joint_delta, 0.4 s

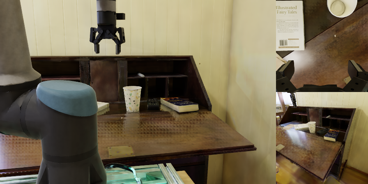R joints -210 -97 105 -101 -88 0, 459 -104 273, 7 0 -100, -51 -86 -3, 85. Camera -480 -62 280, 97 -17 -18, -18 -98 0

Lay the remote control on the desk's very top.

R419737416298526295500
